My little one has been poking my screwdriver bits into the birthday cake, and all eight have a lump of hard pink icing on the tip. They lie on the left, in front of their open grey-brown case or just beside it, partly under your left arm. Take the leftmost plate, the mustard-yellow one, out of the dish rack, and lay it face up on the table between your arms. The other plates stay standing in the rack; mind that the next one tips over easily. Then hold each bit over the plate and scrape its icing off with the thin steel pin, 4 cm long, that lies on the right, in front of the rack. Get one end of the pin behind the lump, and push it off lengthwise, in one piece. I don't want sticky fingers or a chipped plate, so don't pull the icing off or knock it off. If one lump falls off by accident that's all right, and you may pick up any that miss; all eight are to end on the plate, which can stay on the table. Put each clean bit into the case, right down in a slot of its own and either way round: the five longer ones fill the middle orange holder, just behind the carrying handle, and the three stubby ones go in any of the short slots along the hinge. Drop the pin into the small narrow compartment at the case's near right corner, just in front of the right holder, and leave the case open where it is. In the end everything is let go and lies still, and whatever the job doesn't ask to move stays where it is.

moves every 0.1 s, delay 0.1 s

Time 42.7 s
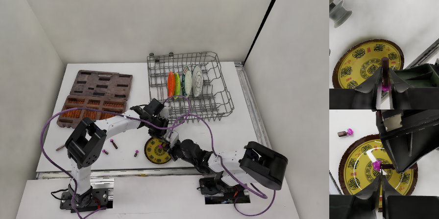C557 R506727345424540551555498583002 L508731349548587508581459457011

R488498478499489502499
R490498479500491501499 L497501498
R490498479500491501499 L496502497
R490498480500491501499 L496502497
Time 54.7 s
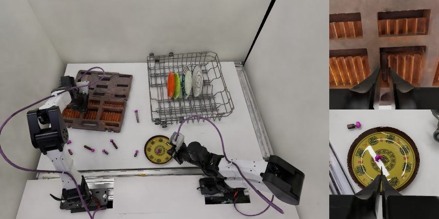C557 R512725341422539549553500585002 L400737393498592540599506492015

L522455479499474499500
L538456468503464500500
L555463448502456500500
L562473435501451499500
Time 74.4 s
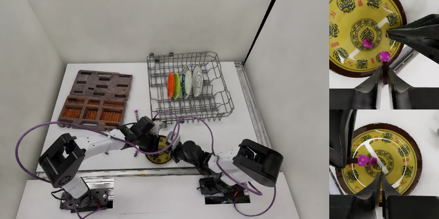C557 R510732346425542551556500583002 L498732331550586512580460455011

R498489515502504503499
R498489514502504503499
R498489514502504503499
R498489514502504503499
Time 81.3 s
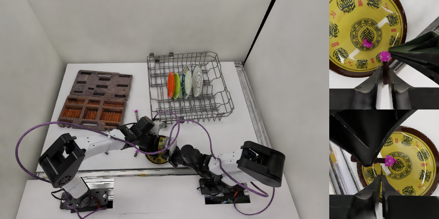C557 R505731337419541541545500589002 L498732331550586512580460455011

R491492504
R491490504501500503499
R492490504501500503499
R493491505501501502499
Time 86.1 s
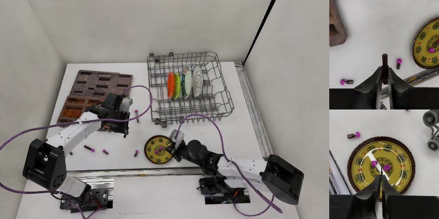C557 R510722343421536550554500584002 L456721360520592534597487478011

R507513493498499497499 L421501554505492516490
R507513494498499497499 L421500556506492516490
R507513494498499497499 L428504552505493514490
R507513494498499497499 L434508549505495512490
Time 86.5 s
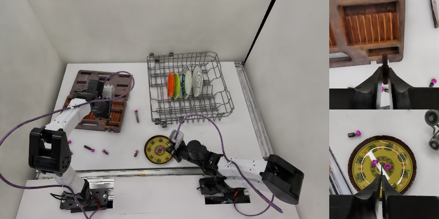C557 R510722343421536550554500584002 L436721377505591540599499490011

R506510494498499497499 L449515537503498507490
R503506496 L461520529502501503490
R501502498 L472519521502503501490
R500502498 L479517516501503500490
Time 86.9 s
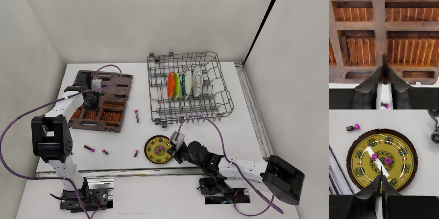C557 R512724342422538550554500584002 L419728389496591541600506496011

R500502499 L487510509501503500490
L493505504500502500490
L497501501
hold
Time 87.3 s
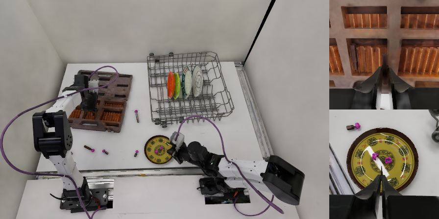C557 R512725342422539550554500584002 L415732391495591541600507496011

hold
hold
hold
hold
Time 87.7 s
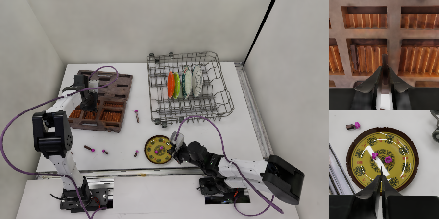C557 R512725341422539549554500584002 L415732391495591541600507496011

hold
hold
hold
hold
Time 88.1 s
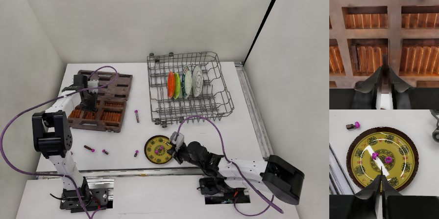C557 R512725341422539549554500584002 L415732391496591541600507495011

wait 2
L498504501501500499490
L496508502
L496508501
L497511499
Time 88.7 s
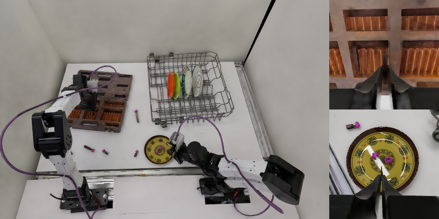C557 R512725341422539549554500584002 L414732392497590543600506495011

L500513497
L502513495
L502515493
L502517491
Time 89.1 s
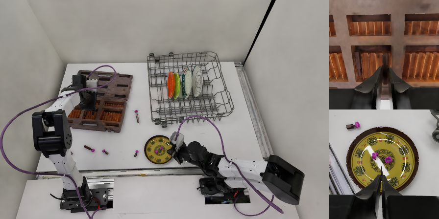C557 R512725341422539549554500584002 L414733394497590544600506495011

L502517490497500500490
L502516490497500500490
L502514490496500500490
L502512490496500500490
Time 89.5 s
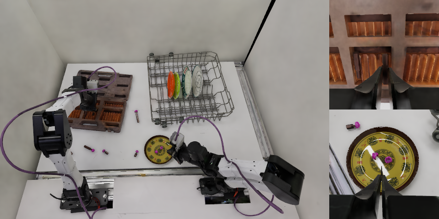C557 R512725341422539549554500584002 L414735394497590544600506495011

L502511490496500500490
L502509490497500500490
L502508490497500500490
L501508491
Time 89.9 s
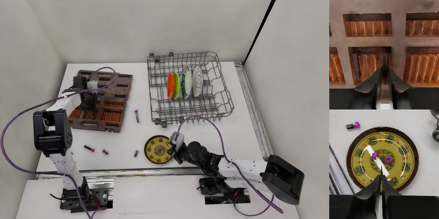C557 R512725341422539549554500584002 L414736392497590543600506495011

L501504494
L501501497
hold
hold
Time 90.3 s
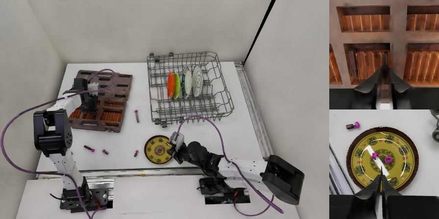C557 R512725341422539549554500584002 L414737391497591541600506495011

hold
L500499499500500500514
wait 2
L503500499500500499493
L504500499500500499491
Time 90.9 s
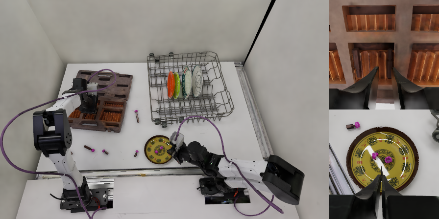C557 R512725341422539549554500584002 L412737391496591541600507495022

L504499499500500499493
L503497502
L501496503
L501496503
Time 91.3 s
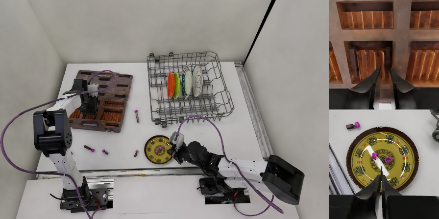C557 R512725341422539549554500584002 L413738390496591540600506495015

L501496503
L501496503
L501496503
L501488500499498499500
L501479497497497499500
L500467493497489499500
L498458489497482500500
L493464473498466501500
L487473460497453502500
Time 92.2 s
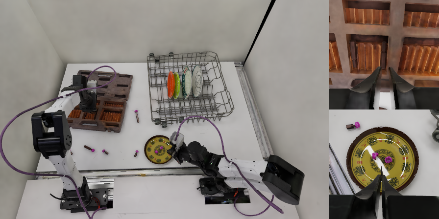C557 R512725341422539549554500584002 L416728389494592539600503507015

L484487443495442502500
L483500430492437502500
L482509427491437502500
L480511429492438502500
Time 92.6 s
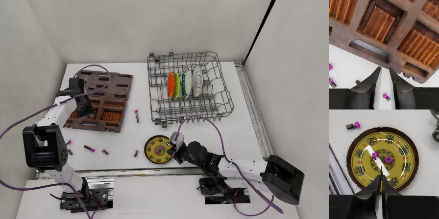C557 R512725341422539549554500584002 L418722376480593532586501550015

L480514439495446503500
L481518447497454503500
L484527455498469504514
L485534461497480504514
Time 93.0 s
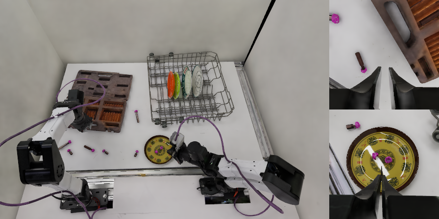C557 R512725341422539549554500584002 L419726359471594516551501586018

L485535468497490505516
L485532475497496505507
L485523482497498506506
L486517484496498505500
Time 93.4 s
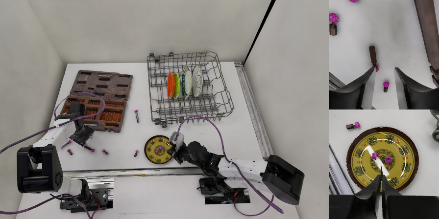C557 R512725341422539549554500584002 L419734351471595512546503589034

L487510490497498506500
L487507491496498506500
L487506491496498505500
L487505492496499506500
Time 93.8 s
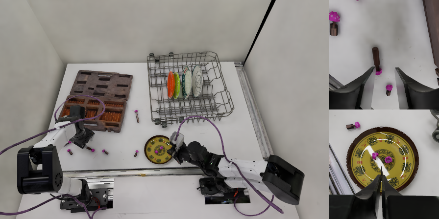C557 R512725341422539549554500584002 L419736350471595512545503589035

L487505492496499506500
L487505492496499506500
L489505492496499505500
L491505493497499504500
L495504494497500502500
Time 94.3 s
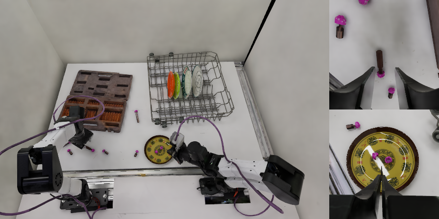C557 R512725341422539549554500584002 L416737349467594510543506590035

L498503496
L500502499
L501502499
hold
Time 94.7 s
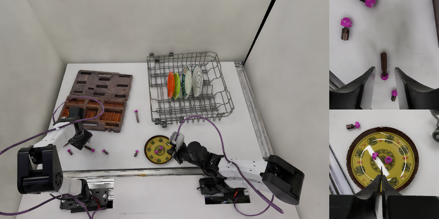C557 R512725341422539549554500584002 L416737348466594508543508590035

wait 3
L503505500501499500500
L504509500502497500500
L504511499502497500500
L503512500502497500500
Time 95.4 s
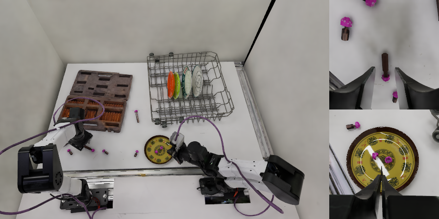C557 R512725341422539549554500584002 L416739347466594508543508590035

L502510503
L502508504502499500500
L502507504
L502507503
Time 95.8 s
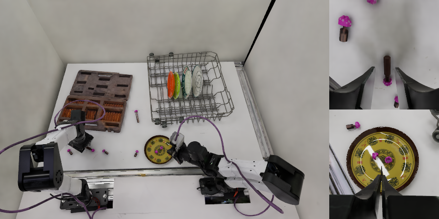C557 R512725341422539549554500584002 L416742346466594507543509590035

L502507502
L502506502
L502503502
L502502502
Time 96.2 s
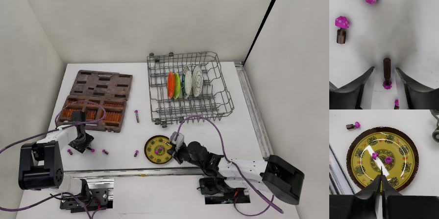C557 R512725341422539549554500584002 L416744346466594507543508590035

L502501501
L502501501
L502501501
L502501501
L502501501
L502501501
L502501501
L503501501
L502500500500499500465
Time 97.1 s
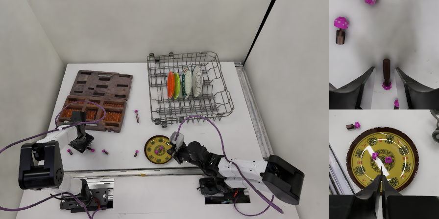C557 R512725341422539549554500584002 L416744346466594508543508590035

L502499500500499500465
L502499500500499500478
L502500501500499500490
L504491495498499499490
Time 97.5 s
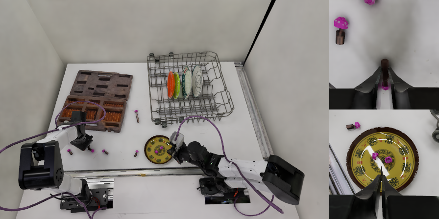C557 R512725341422539549554500584002 L416744346466594508543508590011

L506482489495500498490
L509462490495502497490
L512442496498504497490
L528438508505513493490
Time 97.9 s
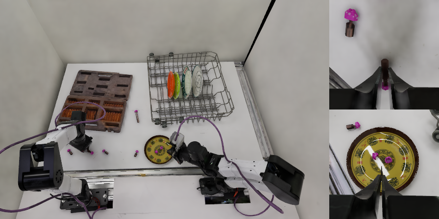C557 R512725341422539549554500584002 L417738344466594503544513589011

L543445511507521490490
L565465509507533486490
L579478511507540484490
L588483512508544483490
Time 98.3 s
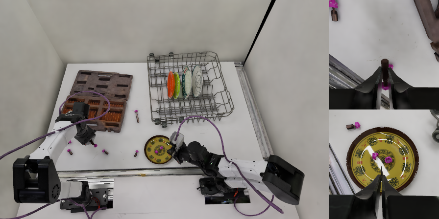C557 R512725341422539549554500584002 L430725346477596517566502575011

L591482514510546481490
L592479517512546480490
L593478518512547479490
L594479516511547479490
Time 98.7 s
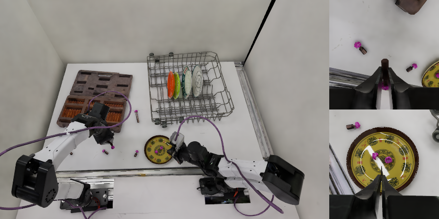C557 R512725341422539549554500584002 L453723345501596527592488539011

L595478515511548479490
R501499503501501501499 L595477513511548478490
R500497506501502502499 L596476512512548478490
R502497512501504502499 L594478512511545478490
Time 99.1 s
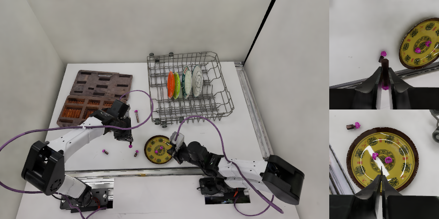C557 R512725342422539549554500584002 L473722346524594525597476500011

R505497516501506501499 L591480512511542479490
R506497519501507501499 L582489511509532481490
R505496518501507502499 L574496510507522484490
R500498511501503501499 L559503509505512488490
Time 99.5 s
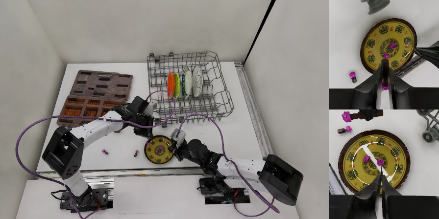C557 R514724347426538555560500580002 L496724349544588516586464464011

R496500504 L550507511505506491490
R493500499501498501499 L540504510504503492490
R494501499 L535501509504502492490
R496501498501499500499 L527495507503502492490
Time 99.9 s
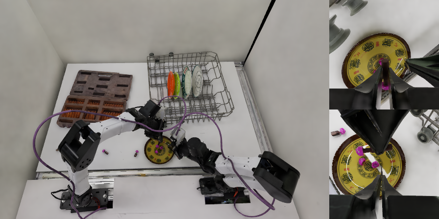C557 R513725348426539556560500580002 L504732349545588513584464459011

R499502498500499500499 L522491505503502492490
R500501498 L518487506502501493490
L517486505502501493490
L517486505502501493490
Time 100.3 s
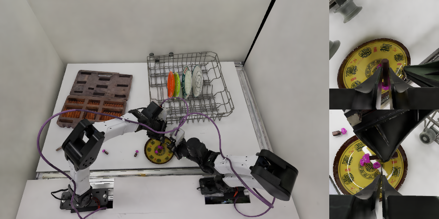C557 R512726348426539555560500580002 L506733349545588514583464458011

L516486505502501493490
L516486505502501493490
L516486504502501493490
L515487504502501493490
L512490502501501495490
L507494500500501497490
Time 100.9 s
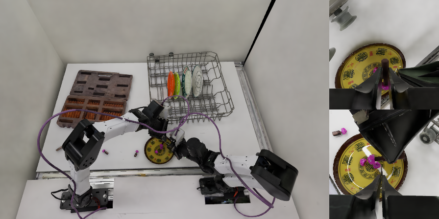C557 R512726348426539555560500580002 L509731351549586516581461457011

L503497499
hold
L499501498
L499502499
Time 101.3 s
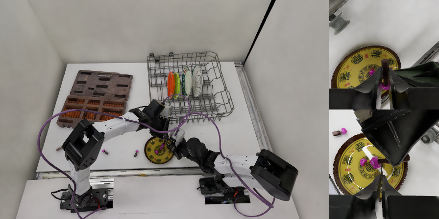C557 R512726348426539555560500580002 L510730351551585515580460456011

L499502499
R501502499 L498502499
R501502499 L499502499
R501502499 L499502499
R501503499 L499502499
R501503499 L498501499
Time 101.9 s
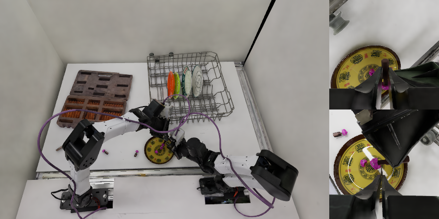C557 R512725348426538555560500580002 L510730351551585515580459456011

R501503499 L498501500
R502503499 L498501499
R501503499 L498501499
R501502499 L498501499
L498501500
L498501499
R498499500 L498501499
R495498500501499500499 L498501499
R492498502 L498501500
R490499505 L499501499
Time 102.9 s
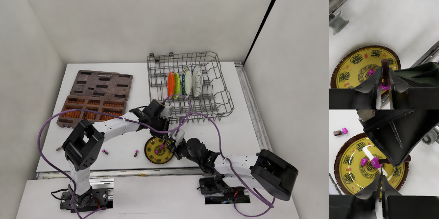C557 R512726347426539554559500581002 L510730351551585515580459456011

R490498508 L499501499
R488494510502500503499
R489490509503500503499
R491488508503500503499
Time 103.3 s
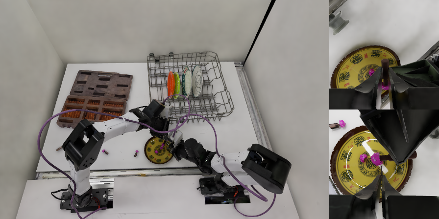C557 R512731347427543553559500581002 L510730351551585515580460456011

R491486507503500504499
R491486507503500504499
R490486506503500504499
R490487504503499503499
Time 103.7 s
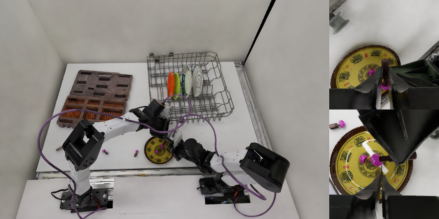C557 R511730347426542553559500581002 L510730351551585515580460456011

R489487501502498503499
R487488499502497503499
R486488496502496503499
R485488494502495503499
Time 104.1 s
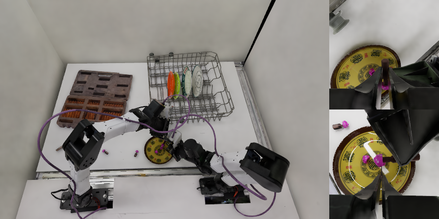C557 R510730346425542551556500583002 L510730351551585515580460456011

R484488493502495503499
R484488492502495503499
R484488492502495503499
R485488492502495503499
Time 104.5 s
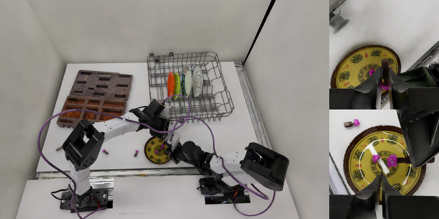C557 R508730341422542546551500586002 L510730350551585515580460457011

R485488493502495503499
R485488493502495503499
R485488492502495503499
R485488492502495503499
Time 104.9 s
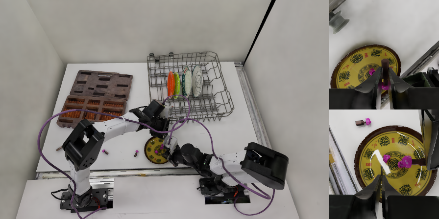C557 R506730338420542542546500589002 L510730350551585515581460457011

R485488491502495503499
R486488492502495503499
R488488496502497503499
R488488497502497503499
